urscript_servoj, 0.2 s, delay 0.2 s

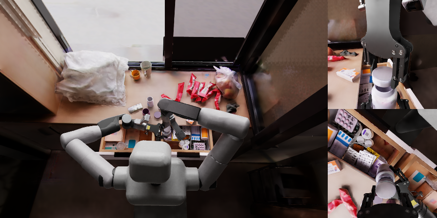R joints 142 22 -121 -106 22 -58 62, 300 -43 310, 1 0 -100, -57 82 0, 48. L joints -86 55 112 -111 -68 -12 -39, 298 -41 235, -16 -95 -26, -99 17 0, 58. Camera -86 -36 1298, 46 1 -89, 2 -100 0
servoj([2.4745, 0.3862, -2.1159, -1.8467, 0.3758, -1.0185, 1.0819]) # right
rq_move(83) # right
servoj([-1.5016, 0.9589, 1.9604, -1.9367, -1.1925, -0.2055, -0.6816]) # left
rq_move(46) # left

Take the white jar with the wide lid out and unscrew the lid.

servoj([2.4901, 0.4097, -2.1545, -1.8718, 0.3946, -0.9756, 1.0865]) # right
rq_move(242) # right
servoj([-1.5009, 0.9793, 1.9603, -1.9619, -1.1975, -0.1913, -0.6117]) # left
rq_move(194) # left
